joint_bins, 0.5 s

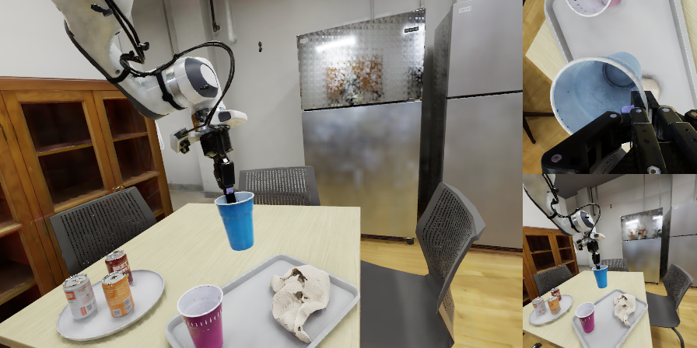R joints -5 13 4 -111 -16 109 54, 537 -70 277, -24 -23 -94, 72 61 -33, 6. Camera -20 -358 490, 91 33 -25, 31 -94 -11

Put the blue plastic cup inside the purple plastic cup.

132 79 132 67 134 138 135 20
